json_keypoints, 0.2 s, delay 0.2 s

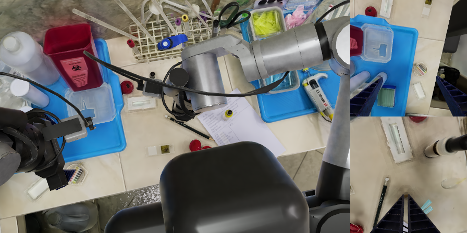R 314 -28 25, 8 19 -98, 93 -38 0, 9. L 240 253 158, 4 -24 -97, -99 -17 0, 102. Camera 123 28 950, 17 -4 -98, -21 -98 0
{"right": {"points": [305.1, -51.2, 142.5, 300.7, -22.4, 25.2, 327.5, -33.3, 25.1]}, "left": {"points": [235.6, 281.1, 274.1, 180.0, 242.3, 157.7, 300.6, 263.2, 157.5]}}

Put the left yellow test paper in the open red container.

{"right": {"points": [304.2, -49.4, 156.8, 302.3, -20.8, 39.6, 325.5, -30.2, 39.6]}, "left": {"points": [235.7, 281.1, 274.1, 179.5, 242.3, 157.7, 301.1, 263.2, 157.5]}}
